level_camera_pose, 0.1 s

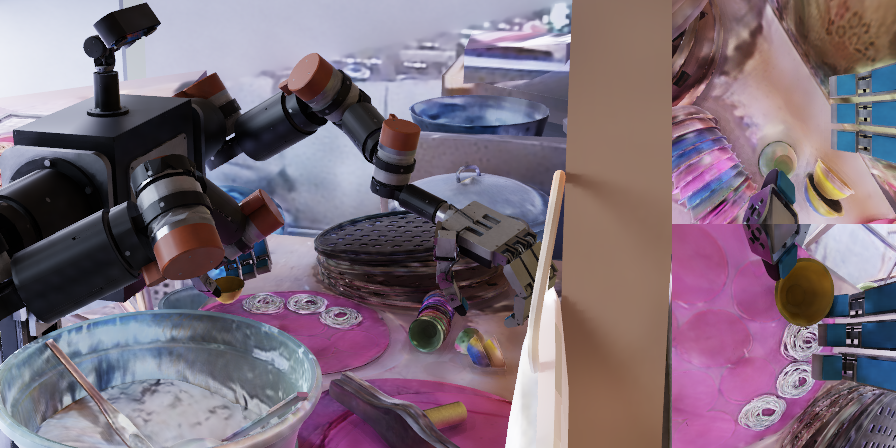R -202 747 1894, 22 98 -4, -53 8 -84, 34, tips -99 -60 140, -103 -117 138, -73 -126 131, -40 -131 120. L 256 744 1775, 4 98 21, 98 1 -22, 61, tips -101 59 140, -110 133 142, -83 149 140, -54 161 135. Camera 825, 0 32 95, 100 0 0
R449687724522598496447508416034t500500500i500500500m500500500r500500500 L564686694504598521598501478061t500500500i500500500m500500500r500500500

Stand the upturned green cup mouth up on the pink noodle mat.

R449688724522598496447508416032i500499500r500501499 L564687694504598521598501478063i500499500m500499500r500499500
